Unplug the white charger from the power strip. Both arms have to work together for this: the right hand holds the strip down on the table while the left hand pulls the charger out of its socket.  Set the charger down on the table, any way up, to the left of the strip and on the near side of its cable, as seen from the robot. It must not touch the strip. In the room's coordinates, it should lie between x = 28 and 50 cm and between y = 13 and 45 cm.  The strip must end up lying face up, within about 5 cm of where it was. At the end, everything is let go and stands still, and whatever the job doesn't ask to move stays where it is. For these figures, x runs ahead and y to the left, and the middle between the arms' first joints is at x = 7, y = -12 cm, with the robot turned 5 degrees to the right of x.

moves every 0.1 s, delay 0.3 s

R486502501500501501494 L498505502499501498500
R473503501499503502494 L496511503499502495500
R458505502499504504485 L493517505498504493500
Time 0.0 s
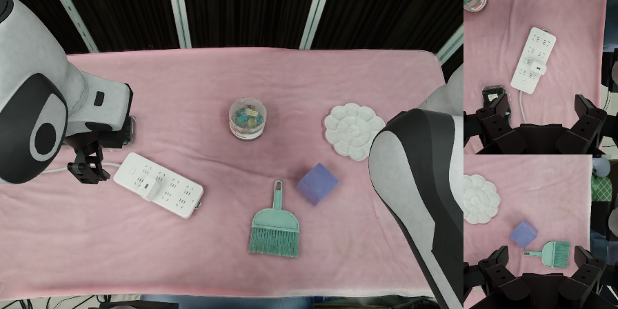C567 R563638299499600501493501400085e553555181 L439638310502600500493501400085e428554191

R449507502499505504490 L492522507497505491500
R447510502499505504490 L494527508496505490500
R461510502499504503500 L499523507497504491500
R463512502498504504490 L501523507497504491500
R461514503498505505490 L502523507497505491500
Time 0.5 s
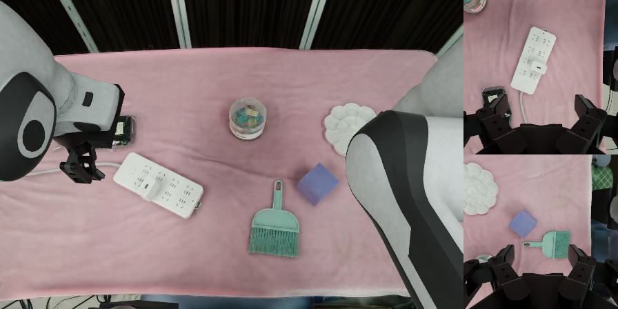C567 R552638300496600501490501401070e553555181 L436640311506600500491500400085e427553193

R454516503497506505490 L501525507497505490500
R464515503498504503500 L501521506498504492500
R462516502497504503490 L501522506497504491500
R459516503497505504490 L501523506497504490500
R453516504497506505491 L500525507497505489500
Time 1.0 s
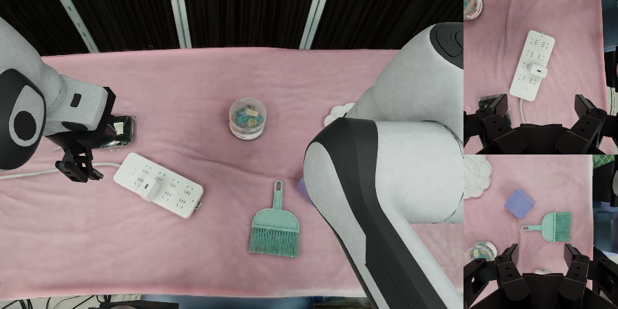C567 R538639301492600501485500401059e554554182 L434647312514599496486498401085e425551199

R463514503498504504500 L501520507498504492500
R462515504498504504490 L500521507498504492500
R459515504497505504490 L501521508498504491500
R453516505497506505490 L501523509497505490500
R463514504497504503500 L500519508498503492500
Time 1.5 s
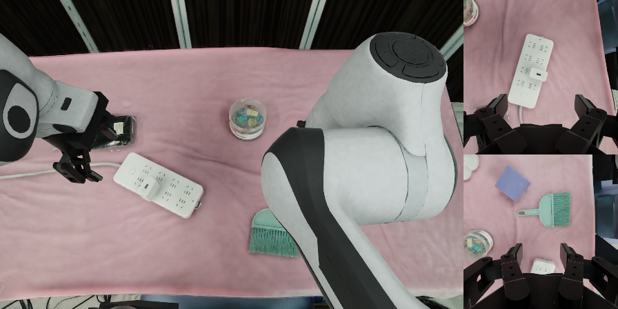C567 R524643301488599501481498402049e554553186 L432653313522597493482497402085e424549206

R461515505497504504490 L500520509497504492500
R458515506497505504490 L500521510497504492500
R452517506497505505490 L500523511497505491500
R462514505497504504500 L500519510498503493500
R460517505497504504491 L499521510498503493500
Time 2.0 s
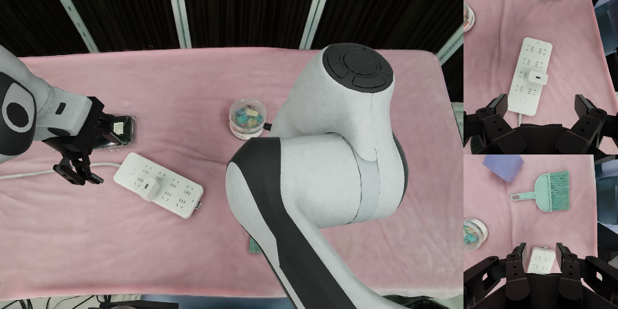C567 R511647302484599501476497403034e553551191 L431659314530595490477497403085e423548212

R459518506496505504491 L500522510498504492500
R453521506496505505491 L500524510497505491500
R462518505496504504500 L500520509498504493500
R460520505497504504490 L500521509497504493500
R459522506497505505490 L501522508497504492500
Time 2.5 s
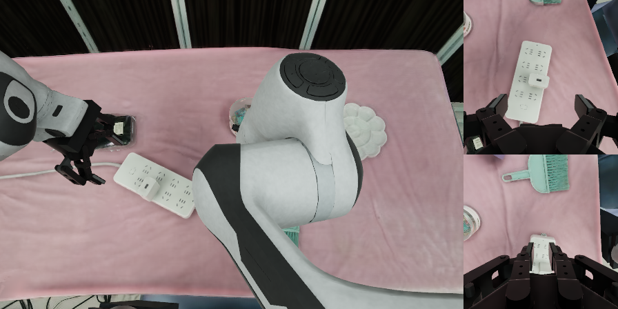C567 R498651303480598501472495404020e552549198 L430665315538592486473497404085e423547221

R454525506497506505490 L501524507497504490500
R463521504496504504500 L501519506497504492500
R462524505496504504490 L501520505496504492500
R461526506496505505490 L502521505496504492500
R456530507497506505490 L503523505496505490500
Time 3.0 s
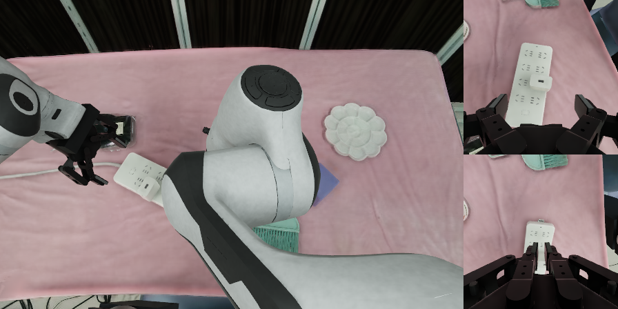C567 R485657304476597501468493405010e549547208 L430672316544588483468498405085e423547231

R465525505497504504500 L502519505497504492500
R464529504496504504500 L502521505497504492500
R464532506496505505500 L504522504497504492500
R461536507496506506499 L505523503497505491500
R468530505496505505499 L504519503497504492500
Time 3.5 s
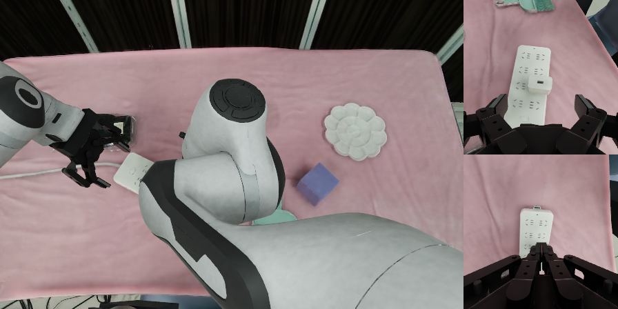C567 R473665306472596501465491407001e545547219 L430678317551583478464497407085e425548242

R470534504496505505499 L504520503497503492500
R472534505497505504499 L504519503497503492500
R473534505497505504499 L504519502498503492500
R474532504497504504499 L503518502498503492500
R479526503497503503499 L502514502498502493500
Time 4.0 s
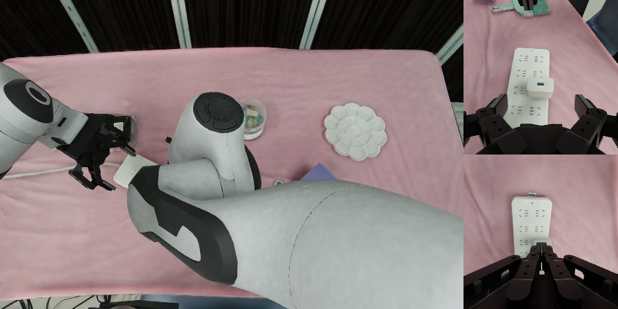C567 R463675308468595501461488409001e541549232 L431684316556579473459498409085e426551252

R483522503497503503499 L502512502498502494500
R486519503498503503499 L503510503499501494500
R487517502498503503499 L504509503499501495500
R488516501498503503499 L504509503499501495500
R488516501498502502499 L504508502499501495500
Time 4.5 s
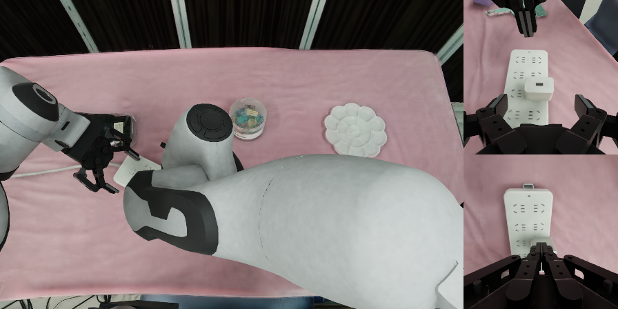C567 R458684309465594501458486410001e538553243 L432688316559575470456498410085e427553259

R489515501498502502499 L505508502500501495500
R489515501498502502499 L504508502500501495500
R490515501499502502499 L504508502499500495500
R491512501 L504507503499500495500
R492510500 L503506503499500496500
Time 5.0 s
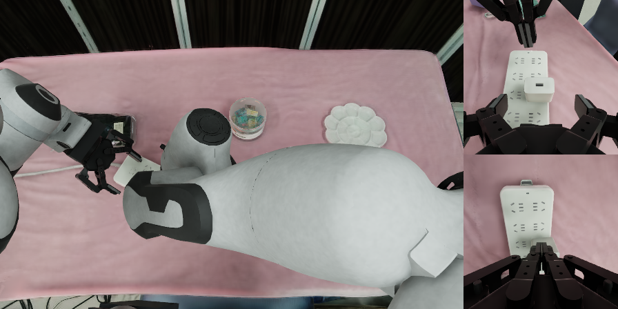C567 R456687310464593501457484411001e537554247 L433690315560573468455499411085e428555261

R493507499 L502505504500500496500
R493506499 L502504504500500497500
R493505499 L503504503500500497500
R493505499 L502504503
R494505499 L501504502
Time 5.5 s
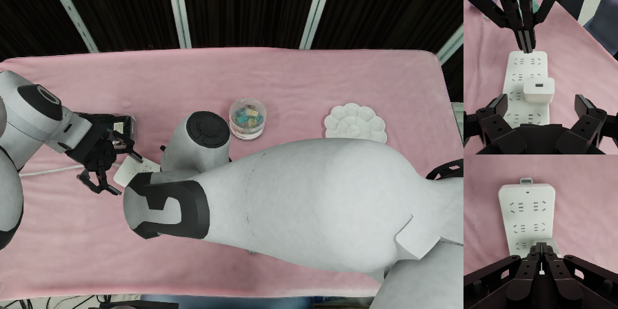C567 R455689310464593502456484412001e536556249 L433691315561572468454499411085e428555263

R496504500 L500502501
R498503501
hold
hold
hold
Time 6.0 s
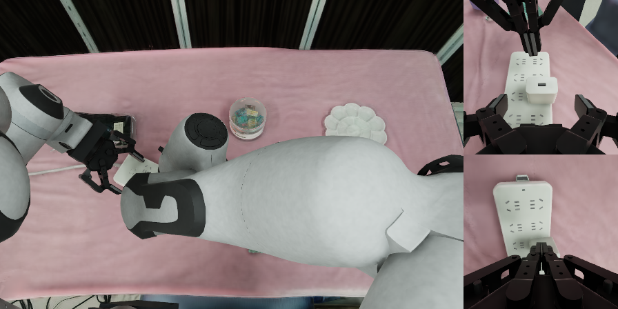C567 R454691309463593501455483412001e535556250 L434692316563571467454500411085e428557265

R502499500
R502499500
R502499500
R502499500
R502499500
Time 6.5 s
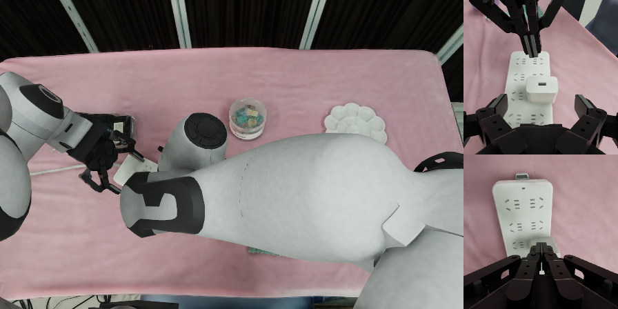C567 R453691310462593501455483412001e535557251 L434692316563571467454500411085e428557265

R502499500
R502499500
R502499500
R502499500
R502499500
R502499500
R502499500
R502499500
L500500498
L500501498
L500501498
L500501498
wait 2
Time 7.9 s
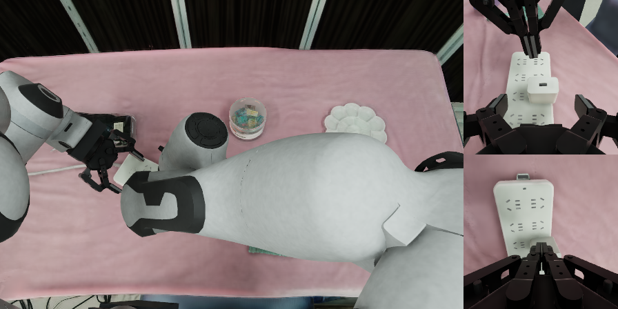C567 R453691310462593501455483412001e535557251 L434692316563571468454500411085e428557265

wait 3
R501500498
R501500498
R497512500 L502504499
R493524501 L504507498
R489534504 L507513497
R485542506 L509518496
R485537507 L509516498
R484532508 L509520498
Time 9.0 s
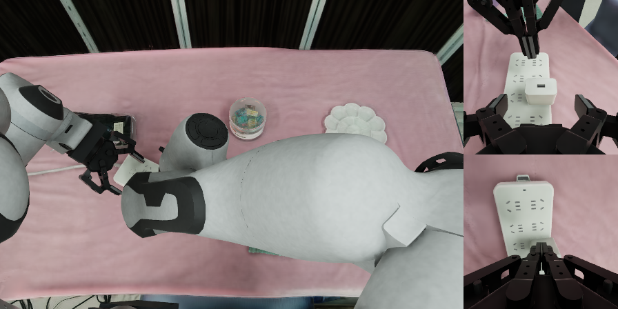C567 R454692310463593501455483412001e535557252 L434692315563570467454500411085e428556265

R485527509 L510523499
R486521510 L510526499
R488518509 L509528498
R488515508 L507527499
R488514508 L506525500
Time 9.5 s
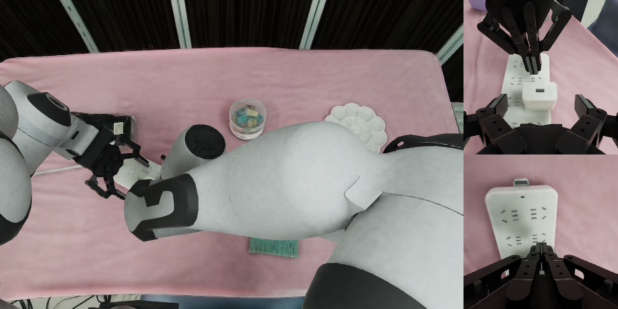C567 R453701309463593501455483413001e532561258 L437695313564570468456499410085e428557265

R488513508 L505523501
R488513508 L505521501
R488514508 L504518502501502500493
R488515508 L503516502501502500493
R488515508 L502514503501502500485
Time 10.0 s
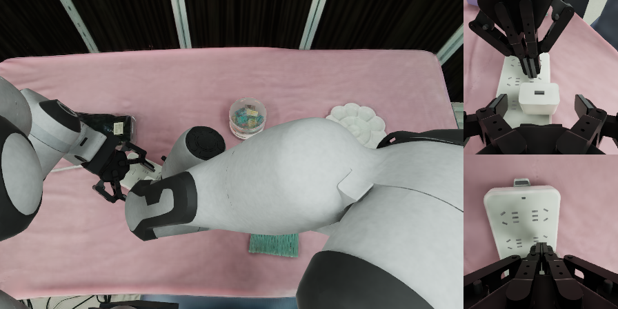C567 R453703309463593501455483413001e531563260 L439700312564570468456499410085e429558268

R488516507 L501513503501502500492
R488515507 L501513503501502500493
R488515507 L501512502
R488515508 L501509503
R488514508 L500505504
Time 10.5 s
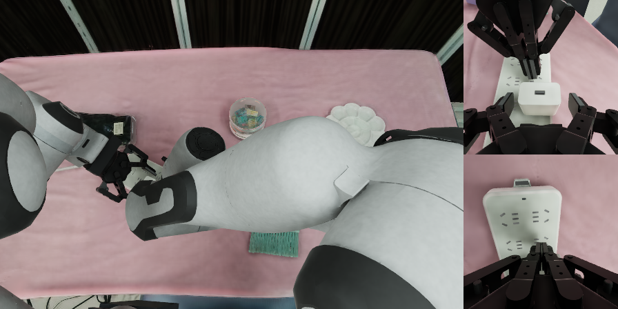C567 R453704309463593501455483413001e531563261 L440701312564570469456500410070e430559269

R488513508 L500501505
R489512508 L499499504
R489512507 L500498502
R490511506 L500497500
R493510503 L500498499
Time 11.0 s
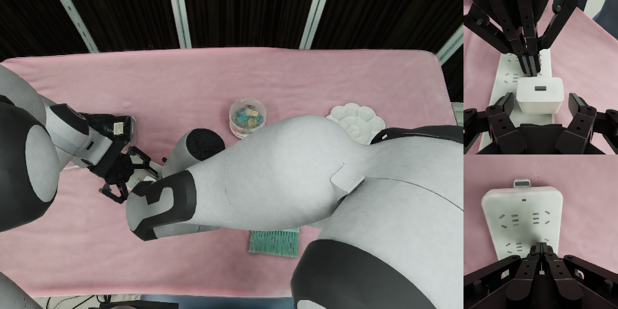C567 R453705310463593501455483412001e531564262 L440705312563571468454500411070e431561272

R496506501 L500498499
R500500500 L500500500
R500500500
hold
hold
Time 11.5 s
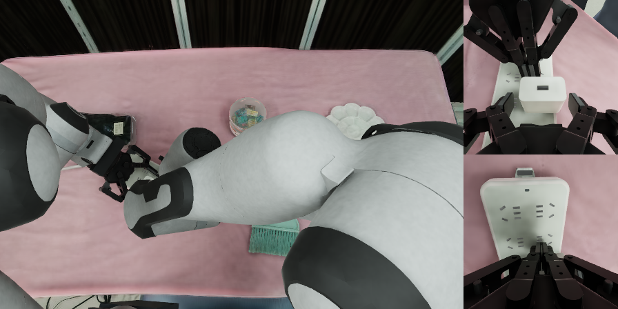C567 R450706312462593502456483412001e529566264 L440705313563571468454500411070e431561272

R504505496 L500500500500500500460
R506509494 L500500500500500500460
R508514492 L500500500500500500460
R510519490 L500500500500500500460
R511519489 L500500500500500500460
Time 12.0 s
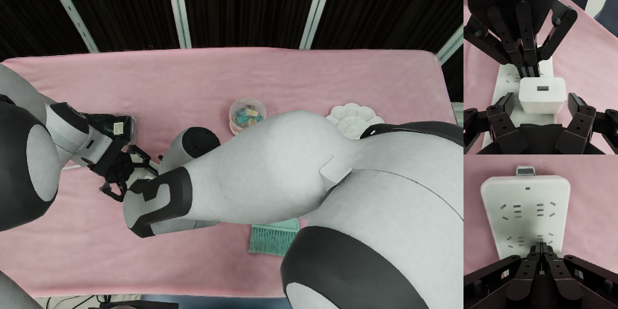C567 R450706312462593502456484412001e529567264 L440704313563571468454500411061e431561272

R512523488 L500500500500500500460
R514526487 L500500500500500500460
R515528486
R515529485
R516532484497499499499
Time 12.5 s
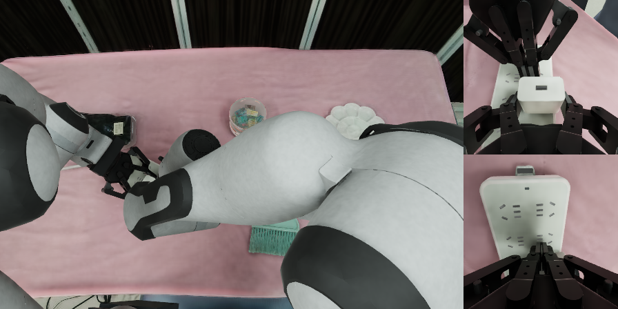C567 R450706312462592504455485412001e529567264 L440704313563571468454500411048e431561272

R518534483497499499499
R519537482496499499499
R519537482495500498499
R519537482495500498499
R519537482495500497499
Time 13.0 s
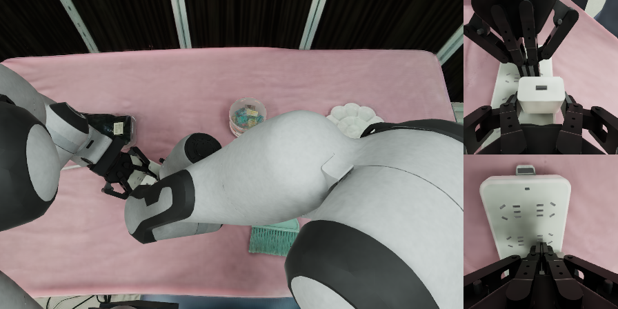C567 R450706312461592506456486411001e530567265 L440704313563571468454500411048e431561272

R519537482494500497499
R519537482494500497499
R519537482494500497499
R519537482494500497499
R519537482494500497499
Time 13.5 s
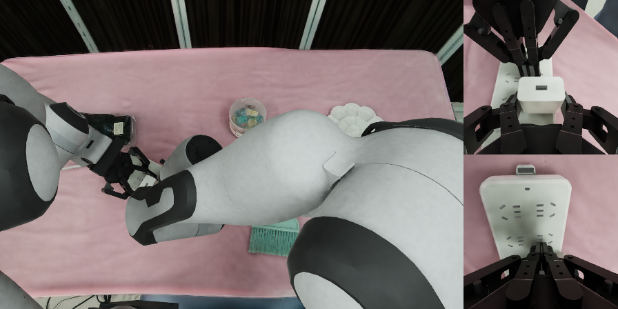C567 R450706312460591507456487411001e531567266 L440704313563571468454500411048e431561272

R519537482494500497499
R519537482494500497499 L501495500
R519537482494500497499 L502489501
R519537482494500497499 L503485502
R519537482494500497499 L503480502
R519537482494500497499 L504476503
R519537482494500497499 L504471503
R519537482494500497499 L504467503
R519537482494500497499 L504463504
R519537482494500497499 L503458504
R519537482494500497499 L502454504
R519537481494499497499 L501449504
R519537481493499497499 L500444504
R519537480493499497499e501516519 L499452503
R519537480493499497499 L496467497
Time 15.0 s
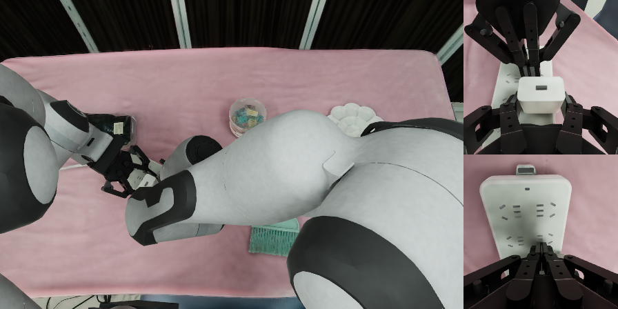C567 R450706312460591507456488411001e530567266 L440703314562571467454499411048e431560271

R519537480493499497499 L495482491
R519537480493499497499 L495491488497501503490
R519537480493499497499 L495494486497501503490
R519537480493499497499 L495494487497501503490
R519537480493499497499 L497493489
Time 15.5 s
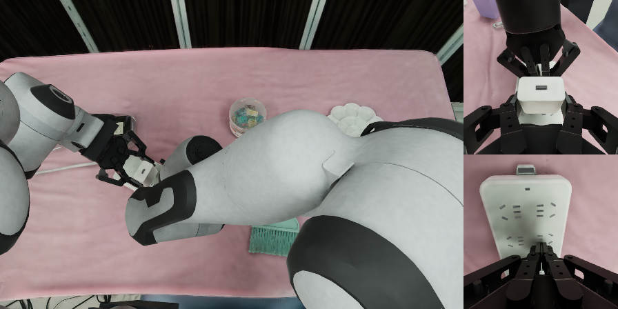C567 R450706313460591507456488411001e530567266 L441691318565570470455504411048e429556263

R519537480493499497499 L498493493
R519537480493499497499 L500494496
R519537480493499497499 L501496498
R519537480493499497499 L502499500
R519537480493499497499 L501501501
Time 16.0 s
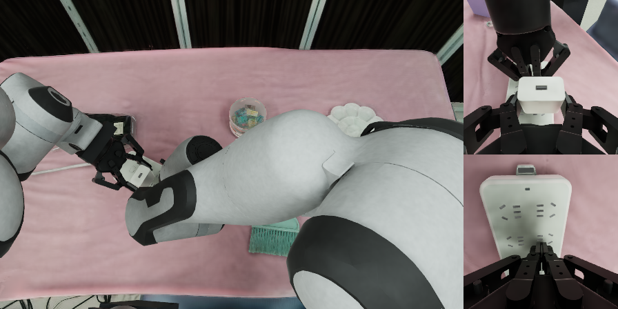C567 R450706313460591507456488411001e530567266 L440690315563571468454500411048e429555262

R519537480493499497499 L500503501
R519537480493499497499 L499503501
R519537480493499497499 L499503501
R519537480493499497499 L499503501
R519537480493499497499 L499503501
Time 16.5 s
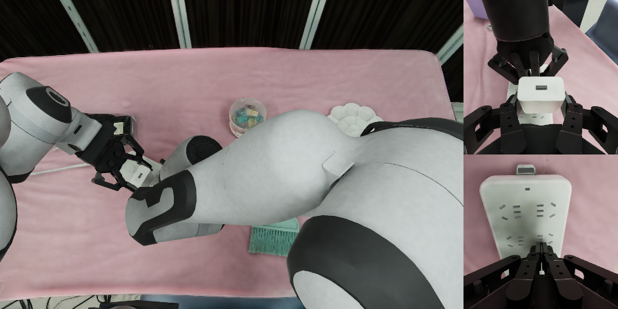C567 R450706313460591507456488411001e530567266 L440689314563571468454500411048e428554260

R519537480493499497499 L499503501
R519537480493499497499 L499503501
R519537480493499497499 L499503501
R519537480493499497499 L499503501
R519537480493499497499 L499503501
R519537480493499497499 L499503501
R519537480493499497499 L499502501
R519537480493499497499 L500502501
R519537480493499497499 L500501502
R519537480493499497499
R519537480493499497499 L500499502
R513524486493499497499 L495499500502500503490
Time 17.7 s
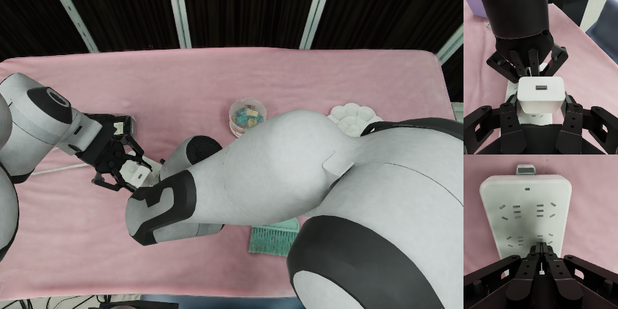C567 R450706313460591507456488411001e530567266 L440690314562571468454500411048e428554260

R507512492493499497499 L490499498503499507490
R505508494493499497499 L489498497503499508490
R507495493494499497499 L483495491504497513490
R510482492495500498499 L478492486506496518490
R515468491496501498499 L477489483508495519490
R519454490497501498499 L481486482509495517490
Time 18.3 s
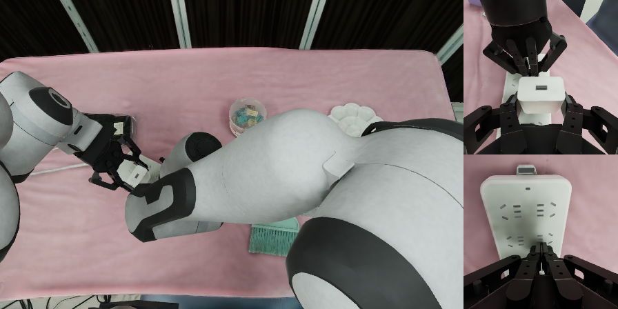C567 R450706313461592505456486411001e531567265 L436692315557576469454498411048e428554259

R523443490 L484486482508495515490
R531440488499501498518 L485488482508495515490
R538441484499502498518 L484491483508495515490
R541446481499502498517 L484492483508495515490
R545451480499502498528 L484493483508495515490
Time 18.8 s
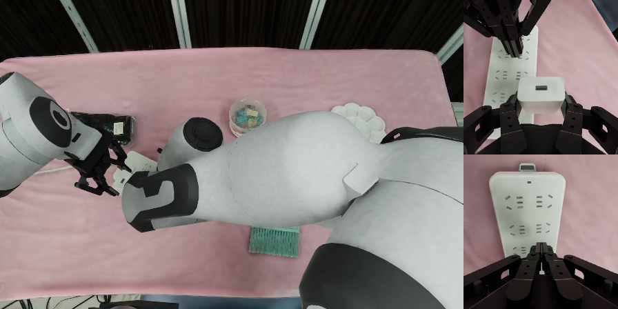C567 R451698314461592502458484411001e533562259 L426692312537590476458493409048e427550248

R548455480499501498522 L483494484508495515490
R549458480500500498523 L483494484508495515490
R552461480500500499536 L482496484508495515490
R553464480500500499524 L482496484508495515490
R555467480500501499522 L482497485508495515490
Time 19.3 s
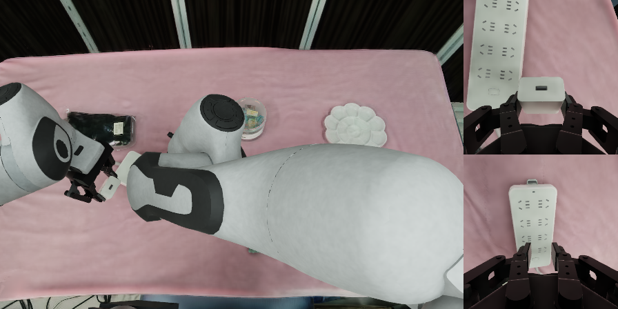C567 R460680313461592502456483412034e540552242 L417692309516597484463491407048e425547237

R557470481500501499531 L481498485508495515490
R557472480500501499521 L481499485508495515490
R557474480500501499521 L481500485508495515490
R557476480500501499509 L481501485508495515490
R557478480 L481502485508495516490
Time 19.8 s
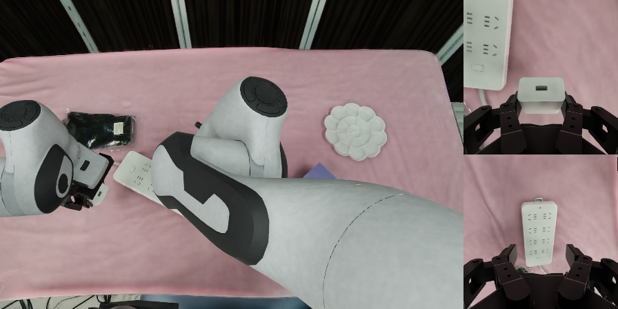C567 R475668312462592501457483411070e545548225 L409693306495600491469490405048e425547232

R557481479 L480503486508495516490
R556484479 L478508486508495518490
R555486479 L476512486509494520490
R541491480 L477520486509494522490
R527495481 L479527488508493522490
